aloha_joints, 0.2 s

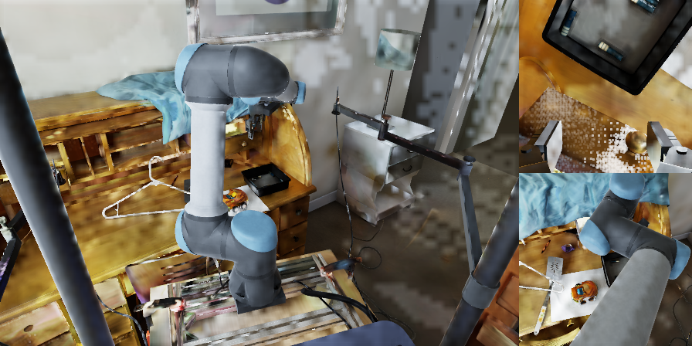R joints -210 -74 97 -122 -82 107, 615 -166 255, 20 3 -98, -68 72 -12, 56. Camera -622 163 816, 83 -23 -51, -27 -96 0
[-3.670, -1.299, 1.690, -2.124, -1.439, 1.859, 0.66]

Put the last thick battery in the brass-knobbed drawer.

[-3.714, -1.212, 1.759, -2.246, -1.520, 1.467, 0.66]
